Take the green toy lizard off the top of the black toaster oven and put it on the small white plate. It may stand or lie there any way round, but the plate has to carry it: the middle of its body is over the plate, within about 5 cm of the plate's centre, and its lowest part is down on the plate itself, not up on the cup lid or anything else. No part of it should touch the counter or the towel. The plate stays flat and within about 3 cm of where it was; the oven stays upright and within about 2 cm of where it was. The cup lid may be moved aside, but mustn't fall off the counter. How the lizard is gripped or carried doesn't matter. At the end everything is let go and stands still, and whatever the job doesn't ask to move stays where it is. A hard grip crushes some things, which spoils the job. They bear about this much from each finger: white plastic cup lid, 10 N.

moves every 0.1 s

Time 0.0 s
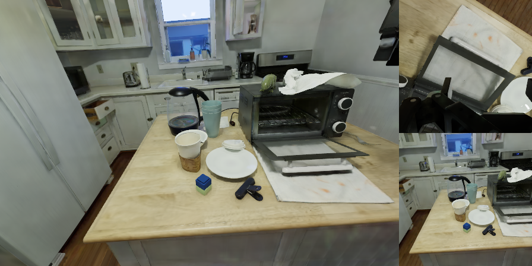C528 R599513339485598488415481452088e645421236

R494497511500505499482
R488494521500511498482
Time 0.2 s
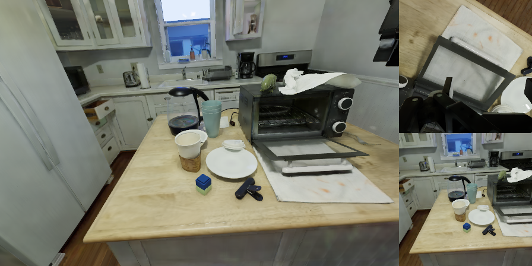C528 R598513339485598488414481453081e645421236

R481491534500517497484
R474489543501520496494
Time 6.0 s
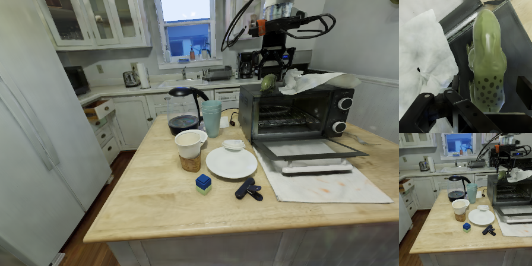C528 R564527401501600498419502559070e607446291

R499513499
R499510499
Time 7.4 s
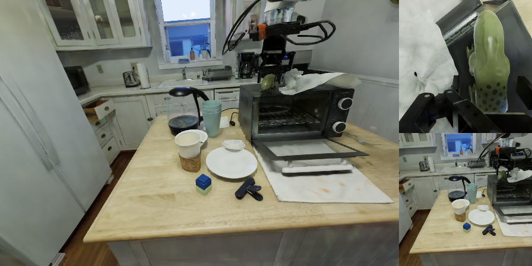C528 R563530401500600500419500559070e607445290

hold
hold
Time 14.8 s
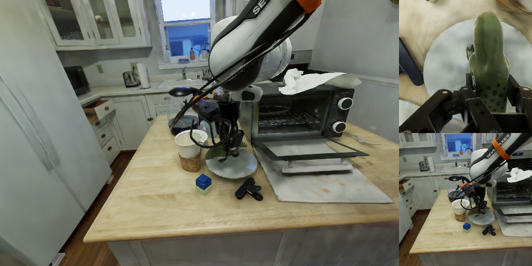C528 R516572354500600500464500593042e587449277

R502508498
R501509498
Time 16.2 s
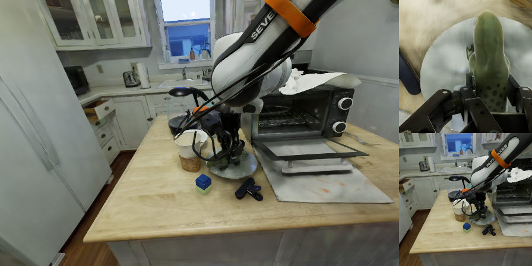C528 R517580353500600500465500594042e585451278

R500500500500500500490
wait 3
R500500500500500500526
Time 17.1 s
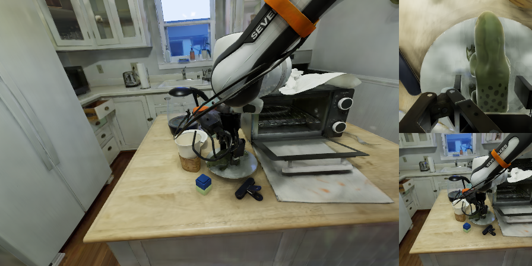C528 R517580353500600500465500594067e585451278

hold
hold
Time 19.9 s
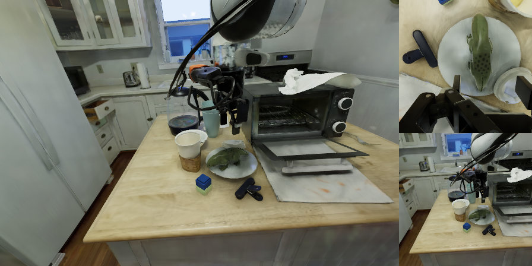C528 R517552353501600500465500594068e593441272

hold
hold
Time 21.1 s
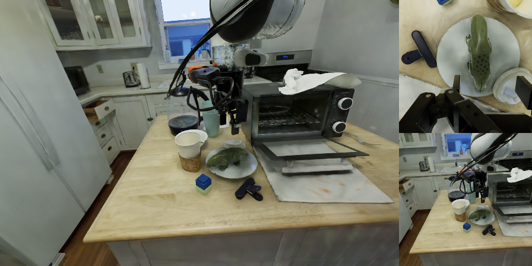C528 R517552353501600500465500594068e592441272

hold
hold
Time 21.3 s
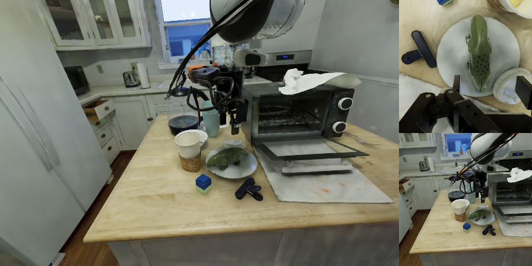C528 R517552353501600500465500594068e592441272

done
